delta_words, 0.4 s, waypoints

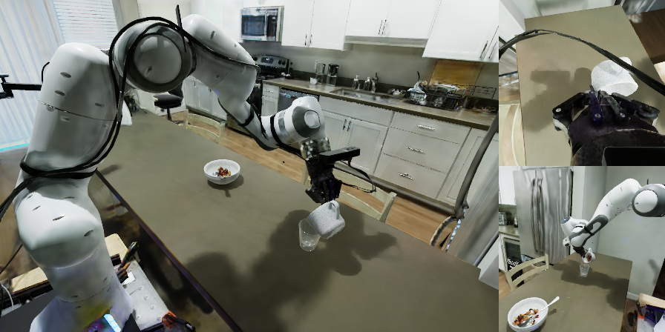R 255 470 574, 25 83 -50, -87 -3 -50, 9. Camera 617, 1 49 87, 100 -2 0

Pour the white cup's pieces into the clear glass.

R right 2 down 10 near 2 tipnear 18 ccw 1 tipright 13 close 9
